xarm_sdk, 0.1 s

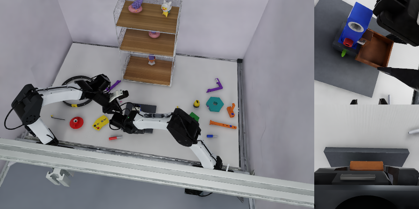R 190 8 53, 51 2 -86, -4 100 -1, 60. L 224 96 118, -2 -65 -76, -89 -33 32, 21. Camera -390 -180 1202, 53 7 -84, 15 -99 1
right.set_servo_cartesian([190.1, 8.0, 53.3, -179.6, 30.5, -177.3])
right.set_gripper_position(518)
left.set_servo_cartesian([224.4, 96.1, 118.5, 157.3, -35.0, -56.0])
left.set_gripper_position(180)

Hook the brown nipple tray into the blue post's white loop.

right.set_servo_cartesian([189.9, 9.0, 49.1, -179.8, 30.6, -177.4])
right.set_gripper_position(156)
left.set_servo_cartesian([224.4, 96.0, 118.6, 157.2, -35.1, -56.0])
left.set_gripper_position(187)
